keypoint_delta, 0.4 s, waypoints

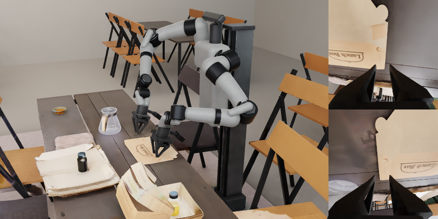R -132 772 1798, -20 96 -20, 38 -11 -92, 33. L -35 773 1553, -28 96 1, 38 12 -92, 32. Camera 821, 0 34 94, 100 0 0

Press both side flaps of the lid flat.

R495432526491502519505498481 L516431481503499474489497514
